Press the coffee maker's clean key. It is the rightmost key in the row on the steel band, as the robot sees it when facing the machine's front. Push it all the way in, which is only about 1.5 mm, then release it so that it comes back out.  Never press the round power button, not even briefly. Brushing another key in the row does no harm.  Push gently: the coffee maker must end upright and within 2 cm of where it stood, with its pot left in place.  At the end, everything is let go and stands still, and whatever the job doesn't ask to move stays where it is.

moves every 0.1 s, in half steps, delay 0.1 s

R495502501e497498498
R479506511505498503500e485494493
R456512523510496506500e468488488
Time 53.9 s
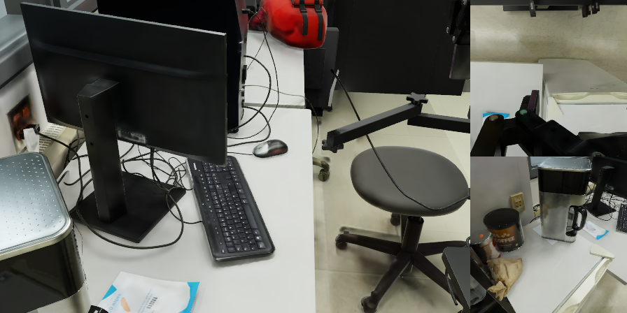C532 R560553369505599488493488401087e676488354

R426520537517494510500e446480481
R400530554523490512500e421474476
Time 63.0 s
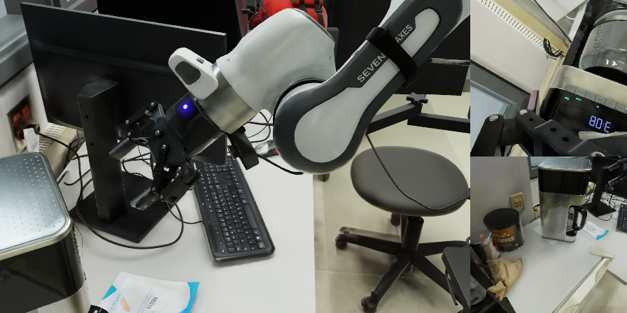C532 R457600398424564490543538418087e602512402

R495500501
R495500501
R495500501
R495500501
R495502501
R497502501
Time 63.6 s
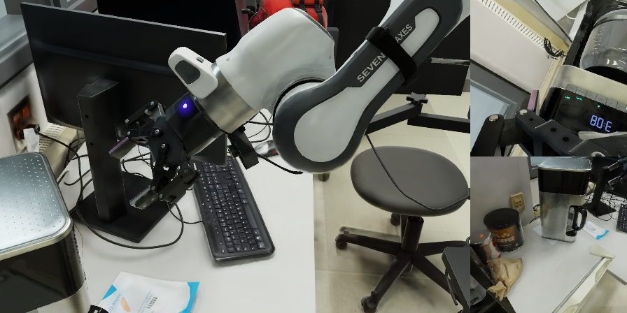C532 R457599398424564490543538418087e602512402

R497504501
R497504501
R498504499
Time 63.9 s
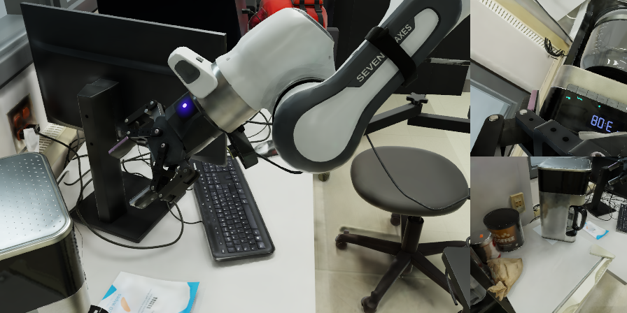C532 R456599398424564490543538418087e602512402

hold
hold
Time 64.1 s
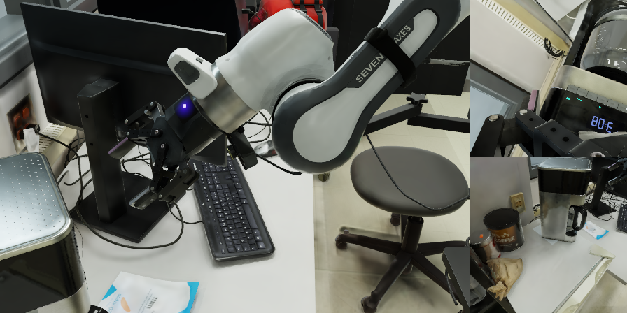C532 R456600398424564490543538418087e602512402

hold
hold
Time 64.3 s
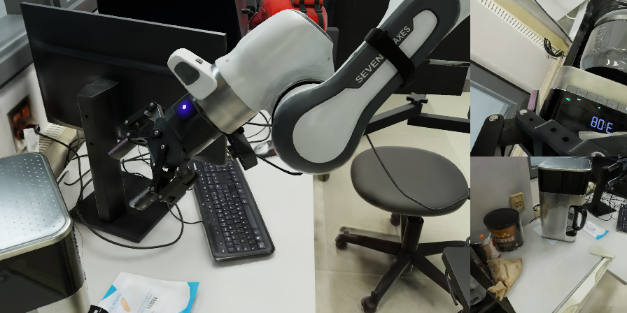C532 R456600398424564490543538418087e602512402

hold
hold
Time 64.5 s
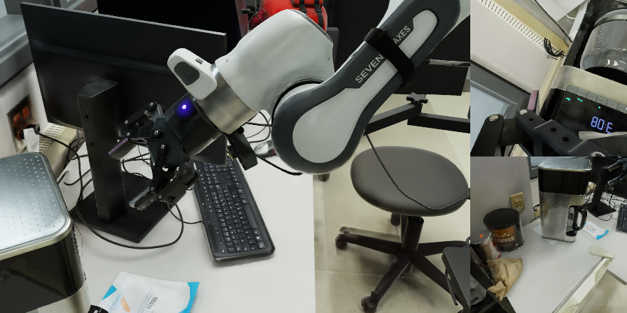C532 R456600398424564490543538418087e602512402

hold
hold
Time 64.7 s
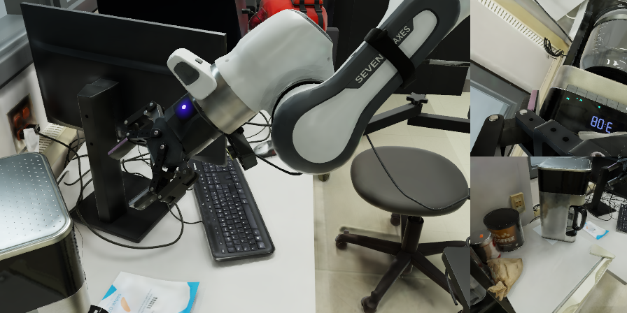C532 R456600398424564490543538418087e602512402

hold
hold
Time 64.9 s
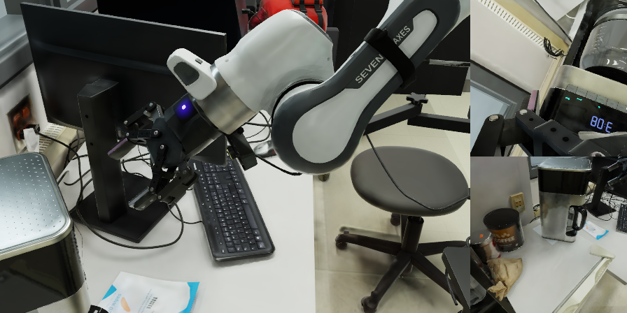C532 R456600398424564490543538418087e602512402

hold
hold
